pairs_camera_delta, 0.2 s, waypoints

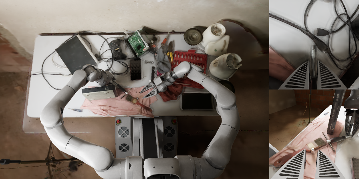R 59 34 1382, -74 49 46, -43 -87 24, 31. L -152 -58 1448, 27 10 96, 65 -75 -11, 21. Camera 1406, 0 -26 -97

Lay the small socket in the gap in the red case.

R: position x=-3 y=+2 z=+3 rotation rx=+0.0 ry=+0.0 rz=+0.1 grip=+1 | L: position x=-2 y=-1 z=-4 rotation rx=+0.1 ry=+0.0 rz=+0.0 grip=+7
